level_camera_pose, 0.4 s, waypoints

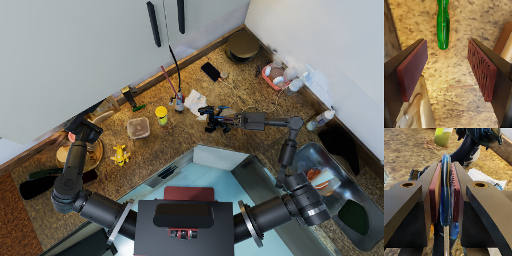R 183 1128 447, -88 43 21, 8 -30 95, 9. L -346 1183 574, 0 100 0, 48 0 -88, 43. Camera 1294, 0 94 33, 100 0 0
R546782362412543521508470595009 L414796393500600500548500412043

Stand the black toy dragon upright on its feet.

R545787359412540526494437578000 L413796393500600500548500412044
